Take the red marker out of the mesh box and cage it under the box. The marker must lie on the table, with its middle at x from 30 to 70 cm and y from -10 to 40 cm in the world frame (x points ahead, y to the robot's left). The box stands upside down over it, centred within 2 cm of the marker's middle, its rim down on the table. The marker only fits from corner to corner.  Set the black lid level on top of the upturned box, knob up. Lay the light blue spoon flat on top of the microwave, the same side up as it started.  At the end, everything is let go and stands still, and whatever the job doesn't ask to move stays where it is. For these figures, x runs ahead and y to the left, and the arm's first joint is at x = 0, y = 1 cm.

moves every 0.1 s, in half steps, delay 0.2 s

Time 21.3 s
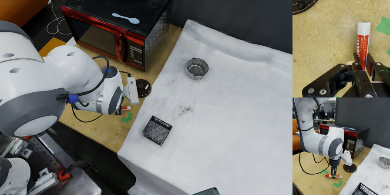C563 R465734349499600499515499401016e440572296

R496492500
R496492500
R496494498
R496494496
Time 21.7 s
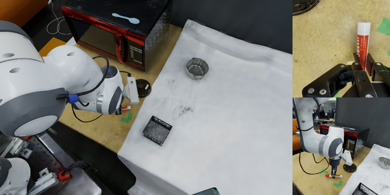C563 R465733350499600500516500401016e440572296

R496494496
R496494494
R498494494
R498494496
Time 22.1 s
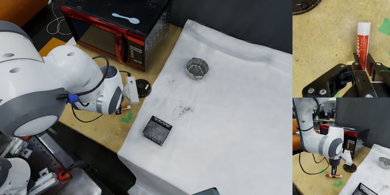C563 R465733350499600500517500401016e440572296

R500494496
R500494498
R502494498
R502496498
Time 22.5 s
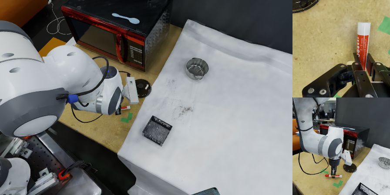C563 R465733350499600500517500401016e440572296

hold
hold
hold
hold
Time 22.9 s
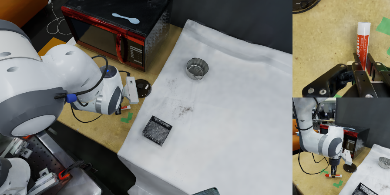C563 R465732349500600500517500401016e440571296

R500500500500502500523
R498500500500500500523
R498498500500500500523
R496496498500500500515
R492472494500500500505
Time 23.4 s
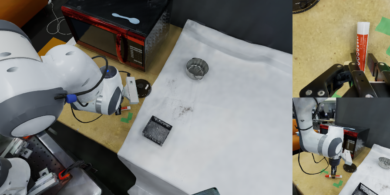C563 R465733349499600500517500401034e440571296

R488450490
R494418486500506502500
R500392486500512504500
R520394468502534510500
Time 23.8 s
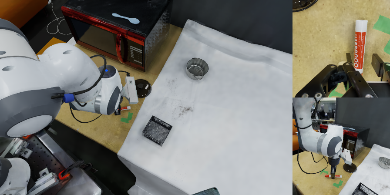C563 R464729349500600501516501401039e439567293

R535404452502552516500
R549422435504566522500
R555436431506574526500
R557442435508578528500
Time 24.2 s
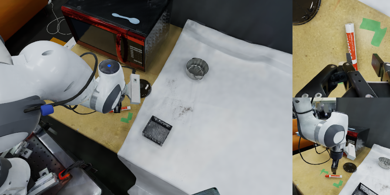C563 R471713342494600505489504401039e437558281

R555444441510580530500
R555444447510580530500
R557442453510582530500
R561446455512584528500
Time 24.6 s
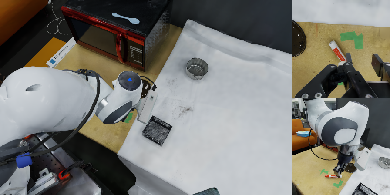C563 R479707332486598514454506411039e437555268

R565450459514584526500
R565460459516584522500
R567470459520584520500
R567484459524586516500
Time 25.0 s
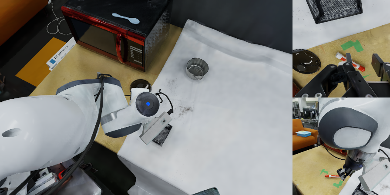C563 R489700323484595527422504438039e436554256

R574496461528586510500
R572508463530588506500
R570516463532588506500
R572520465534588504500
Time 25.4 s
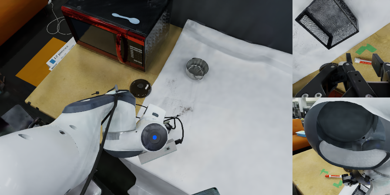C563 R499698312494591542403505476039e435555245

R576518465536588504500
R578516467536588504500
R580516467538586504500
R576530491532572504500
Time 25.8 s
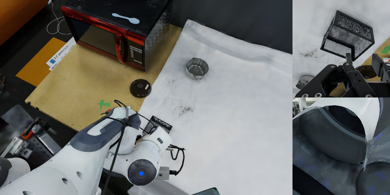C563 R510701301517584552403506524039e435564231

R572544515528556502500
R565554543522536502500
R563560561516522502500
R555548555512514502500
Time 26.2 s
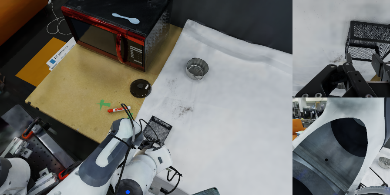C563 R515706299530579554412502547039e438575222

R547536543508512502500
R538524528506510502500
R530516516504508502500
R526512510504508502500
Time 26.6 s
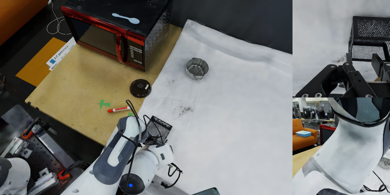C563 R519710305532577555413501549039e441582222

R522512508504506502500
R520512510504506502500
R520512510504506502500
R516512510502506502500
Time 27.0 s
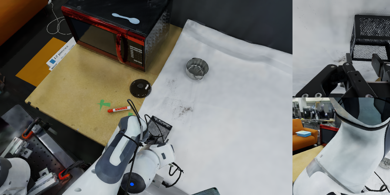C563 R520710305532577555413501549039e442584223

R512510510
R508506506
R504502502
hold
